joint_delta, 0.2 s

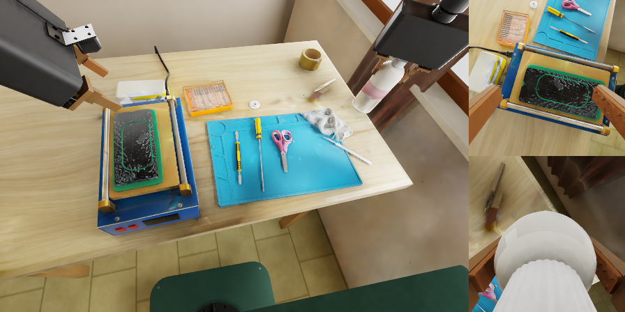R joints 62 93 55 81 31 55 -7, 567 -489 144, 12 -8 -99, -53 -85 0, 57. L joints -38 68 -13 -103 -106 76 -15, 472 119 238, 16 -48 -86, -95 -32 0, 72. Base. Head -11 60. Camera 190 -10 488, 48 -15 -86, -17 -98 8

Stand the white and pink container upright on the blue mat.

R540522496517492519510459 L500500500500500500500501 B500500500 E500500
